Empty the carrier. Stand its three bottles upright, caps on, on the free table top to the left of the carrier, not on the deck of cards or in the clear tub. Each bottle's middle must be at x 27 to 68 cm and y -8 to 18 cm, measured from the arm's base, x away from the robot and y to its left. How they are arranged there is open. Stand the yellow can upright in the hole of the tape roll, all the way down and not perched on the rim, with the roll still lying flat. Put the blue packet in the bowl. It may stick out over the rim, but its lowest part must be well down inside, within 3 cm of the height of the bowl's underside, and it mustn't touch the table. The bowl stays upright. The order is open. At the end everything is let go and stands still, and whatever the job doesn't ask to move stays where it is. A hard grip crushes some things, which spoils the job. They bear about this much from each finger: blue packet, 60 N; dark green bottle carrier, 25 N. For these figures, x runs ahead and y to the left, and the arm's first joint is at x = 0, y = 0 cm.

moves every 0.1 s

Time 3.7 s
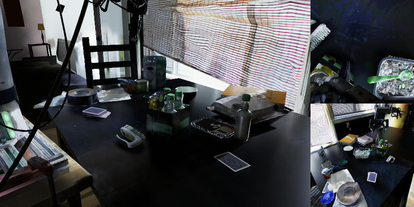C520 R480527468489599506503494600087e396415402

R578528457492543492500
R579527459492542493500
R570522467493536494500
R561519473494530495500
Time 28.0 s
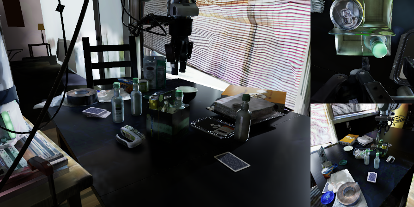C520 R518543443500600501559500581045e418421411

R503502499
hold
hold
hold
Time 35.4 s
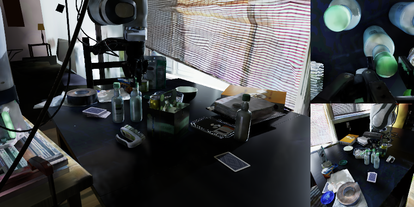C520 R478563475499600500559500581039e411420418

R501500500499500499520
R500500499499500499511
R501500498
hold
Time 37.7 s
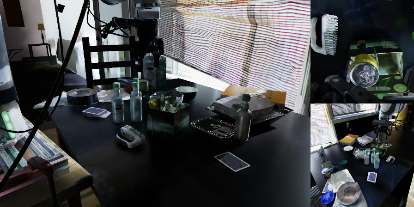C520 R493545451502600501561498579087e403416405

R529510444499497503500
R518508469499497502500
R511505488500497502500
R508503499
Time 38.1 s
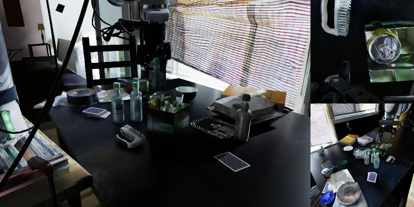C520 R498547440501600500560500580087e405416404

R507502503
R507502503
R507502503
R506502503
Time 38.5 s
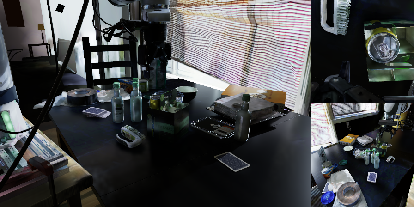C520 R499547440501600500559500581087e406416404

R504502502
R502501502
hold
R498499501
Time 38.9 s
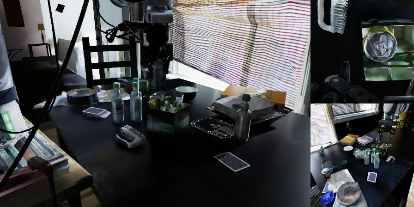C520 R500548441500600500558500581087e407417406

R497498500
R497498499
R497498499
R498498499
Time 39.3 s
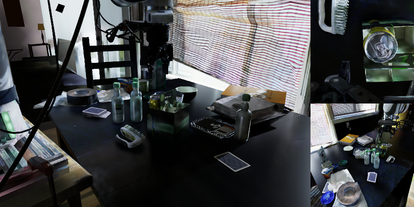C520 R500548441499600500558500581087e408417406

R498498500
R498498500
R498498500
R499498500
R499512500500499500492
R499526501500498500492
R499544501500497500494
R502559502500496499500
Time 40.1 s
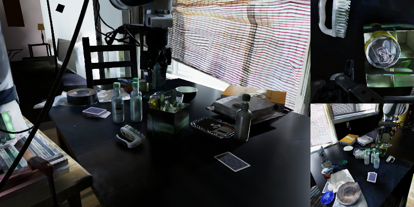C520 R499552441498600501557501582079e410418407

R504562502499496498500
R505558502499496498500
R505541501499497498500
R505525501
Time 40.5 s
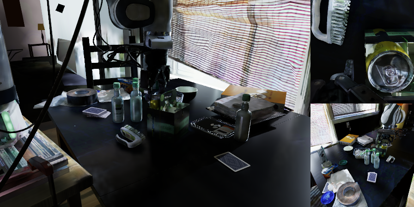C520 R498566441497600499554502584079e418421413

R506512501
R507505501
R507504501
R505505501
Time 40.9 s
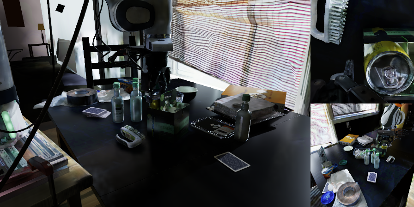C520 R499568442499600500553501585079e419422414

R503505500
R502505500
R501503500
hold
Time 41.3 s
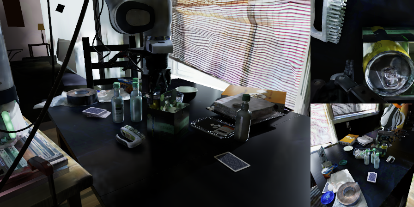C520 R500569441500600500553501585079e420423414

hold
hold
hold
hold
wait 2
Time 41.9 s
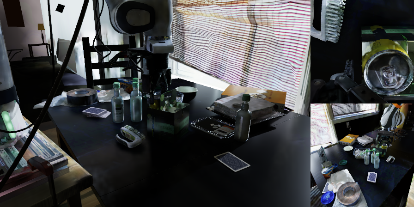C520 R500569442500600500553500585079e420423414

R499500500500500500460
R499500500500500500460
R499500500500500500460
R499500500500500500460
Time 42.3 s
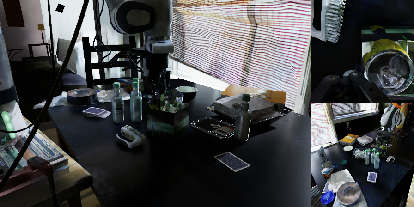C520 R500569442500600500553500585057e420423414

R499500500500500500460
R499500500500500500460
R499500500500500500460
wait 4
R499486500
R499472500
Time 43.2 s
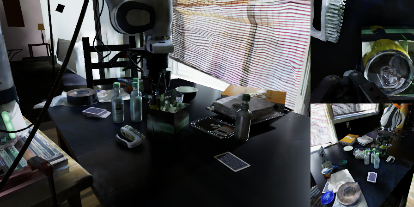C520 R500569442500600500553500585057e419422414

R499445500
R499420499
R499400498
R499390495
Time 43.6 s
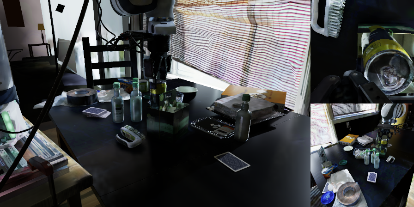C520 R501552444499600501552500585057e411418408

R495389495
R493393495498502499490
R477413510497503499490
R463432525497504499490
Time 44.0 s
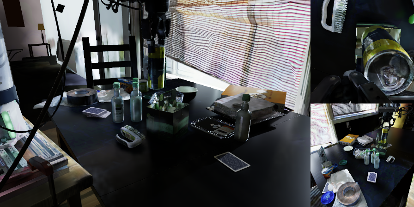C520 R497523447498600503552498585057e396415399

R448460541496504499490
R439479551496504498490
R435491553496505498490
R433497552496505498490
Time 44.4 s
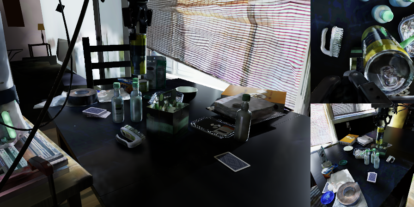C520 R480518464498600502553499585057e388414397

R434497551497506498490
R435496552499506498490
R436496553500506499490
R437498554500506498490
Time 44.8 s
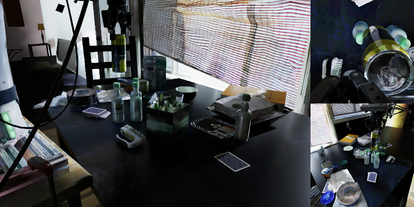C520 R459519483498600500555501584057e385414398

R440504554500506498490
R441510556500506498490
R445521557500506498490
R447529558501506498490
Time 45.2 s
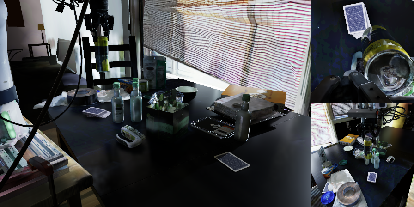C520 R439523499499600499557501582057e384414402

R450535559501506499490
R451538560501505500490
R452539562500505500490
R453538564500505499490
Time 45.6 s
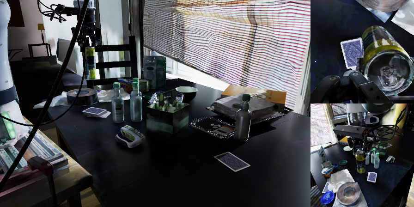C520 R420535514498600500559501581057e389416412

R455538566500505498490
R455539567500504498490
R463533559500504498490
R471527552500503498490
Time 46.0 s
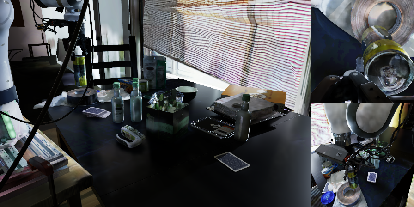C520 R404547529498600499560502580057e396420427

R487515537501503498490
R500505525501503497490
R507498516501503497490
R510493511502502496490
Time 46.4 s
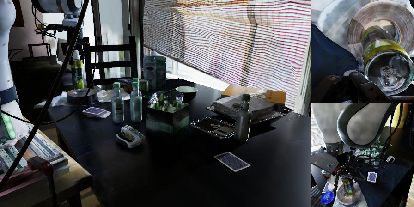C520 R400552535496600498561503579057e399423434

R510492509501502496490
R510493507501502496490
R508494505501502497490
R505497502
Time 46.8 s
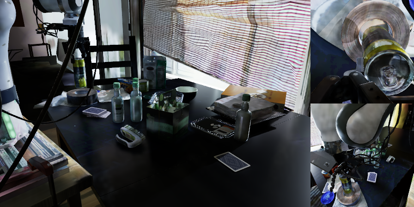C520 R401550537499600500562501579057e399423434

R503499500
R502499499
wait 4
R499510502
R499520505
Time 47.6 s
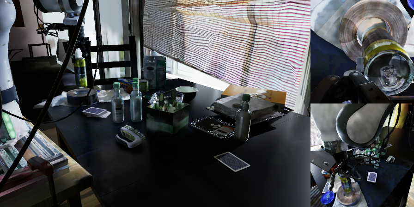C520 R402550537500600500563500578057e399424435

R499532505
R498541506
R497545507
R496545507
